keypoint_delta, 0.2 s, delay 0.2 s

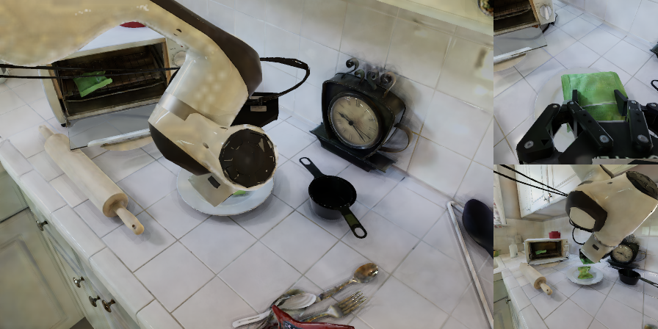R -20 545 637, -7 63 77, 100 6 4, 57. Camera 659, 0 67 74, 100 0 0

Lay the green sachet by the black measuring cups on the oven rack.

R457498543537498505458490505
